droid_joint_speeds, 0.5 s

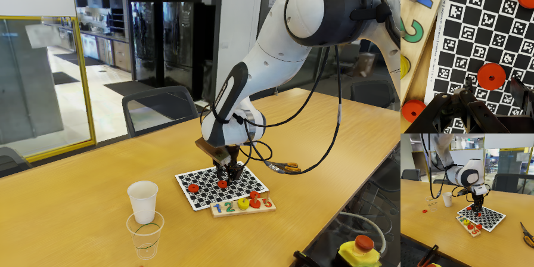R joints -6 34 -13 -120 13 158 72, 558 -209 41, 6 -4 -100, 98 -18 7, 52. Camera 105 450 593, 60 -68 -42, -74 -68 4

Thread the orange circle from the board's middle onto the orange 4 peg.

[0.00, 0.01, 0.00, 0.00, 0.00, 0.00, 0.00, 0.41]
